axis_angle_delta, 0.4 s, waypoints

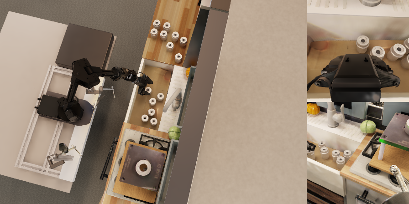R 292 203 -19, 65 -5 -76, -1 -100 6, 47. Camera 399 -114 1241, -5 20 -98, 97 24 0

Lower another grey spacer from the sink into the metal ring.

position: 0.0 -0.3 -2.3; rotation: 0.64 0.17 -0.75 0.8; gripper: 4.8
